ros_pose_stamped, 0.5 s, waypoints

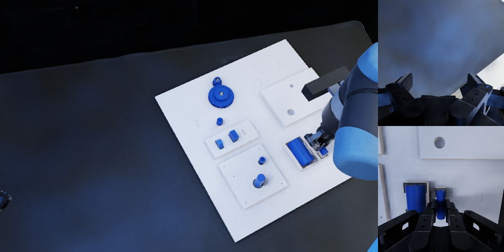R 380 -344 48, 1 0 -100, 26 -96 0, 14. L 334 241 304, -1 -1 -100, -68 -73 1, 85. Camera 148 -1 748, 43 -9 -90, -21 -98 0
right_pose: {position: {x: 0.3805, y: -0.3435, z: 0.0478}, orientation: {x: 0.991, y: 0.132, z: 0.003, w: 0.000}}
right_gripper: {position: 0.0136}
left_pose: {position: {x: 0.3343, y: 0.2414, z: 0.3042}, orientation: {x: 0.930, y: -0.367, z: -0.004, w: 0.005}}
left_gripper: {position: 0.0850}

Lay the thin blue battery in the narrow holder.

right_pose: {position: {x: 0.3801, y: -0.3430, z: 0.0432}, orientation: {x: 0.991, y: 0.132, z: 0.002, w: -0.001}}
right_gripper: {position: 0.0003}
